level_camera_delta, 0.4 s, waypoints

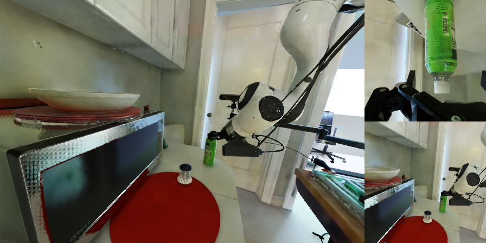R 204 211 595, -9 57 81, -99 0 -11, 88. Camera 400, 2 21 98, 100 -7 0

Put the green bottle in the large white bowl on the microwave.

R488568589500500500500
